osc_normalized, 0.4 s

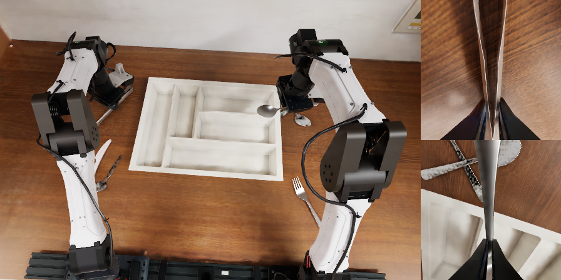R 448 -193 125, 12 4 -99, -95 -27 -13, 6. L 487 344 13, 0 0 -100, -50 -87 0, 13. Camera -6 7 794, 45 1 -90, 6 -100 2

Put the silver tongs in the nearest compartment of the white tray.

[0.154, 0.241, -0.005, 0.007, -0.047, -0.104, 1.00, 0.000, 0.000, 0.000, 0.000, 0.000, 0.000, 1.00]
